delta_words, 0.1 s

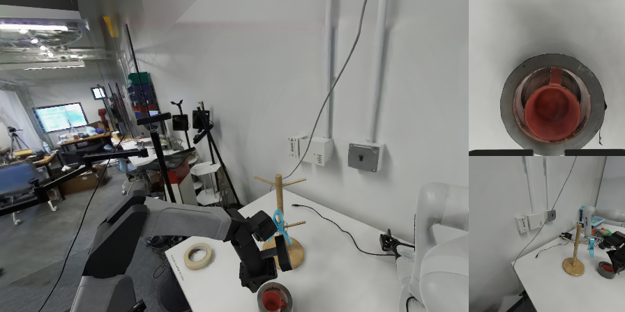R -19 557 386, 29 96 -2, -8 1 -100, 0. Camera 641, -4 33 94, 99 13 0

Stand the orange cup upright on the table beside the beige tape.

R right 13 up 1 near 6 tipnear 1 tipright 1
